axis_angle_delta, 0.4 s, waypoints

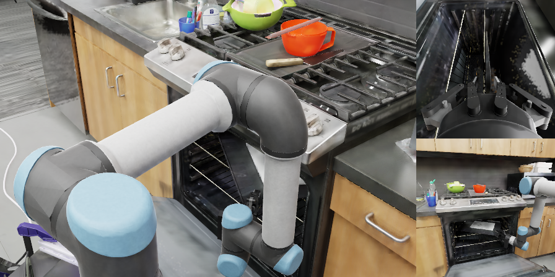R 710 24 -288, 99 13 0, 0 0 100, 41. Camera -404 -338 649, 77 36 -52, 43 -90 0

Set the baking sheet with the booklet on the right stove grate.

position: 0.6 0.0 0.1; rotation: 0.20 0.15 0.97 0.1; gripper: 4.1
